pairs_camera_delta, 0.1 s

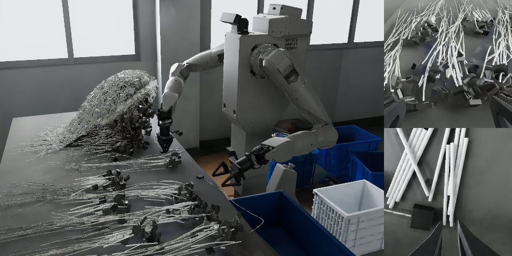R -151 124 2116, 0 94 35, 48 31 -82, 16. L 112 211 1537, -86 47 -18, -35 -30 88, 89. Camera 872, 0 -94 -34

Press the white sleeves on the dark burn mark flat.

R: position x=+28 y=-11 z=+8 rotation rx=-0.5 ry=+1.4 rz=+0.5 grip=+1 | L: position x=+0 y=+0 z=+0
